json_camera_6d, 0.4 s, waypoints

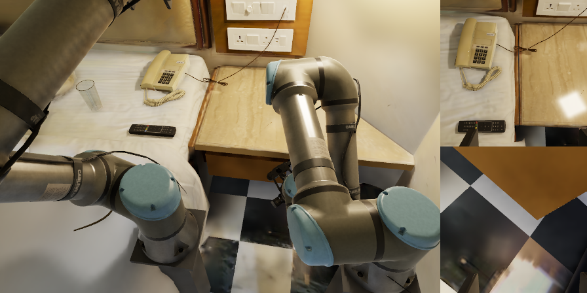R 256 175 1152, 13 21 97, 82 -57 1, 88. L -163 -335 740, 16 20 97, 98 6 -18, 88. Camera 1023, -8 -66 -74
{"right": {"position": [0.256, 0.175, 1.152], "rotation": [-0.557, -0.794, 0.244, 0.820, -0.572, 0.009], "gripper": 0.088}, "left": {"position": [-0.163, -0.335, 0.740], "rotation": [0.094, -0.978, 0.186, 0.982, 0.060, -0.179], "gripper": 0.088}}

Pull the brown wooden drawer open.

{"right": {"position": [0.265, 0.164, 1.188], "rotation": [-0.816, -0.576, 0.056, 0.578, -0.807, 0.117], "gripper": 0.088}, "left": {"position": [-0.163, -0.335, 0.740], "rotation": [0.094, -0.978, 0.186, 0.982, 0.060, -0.179], "gripper": 0.088}}
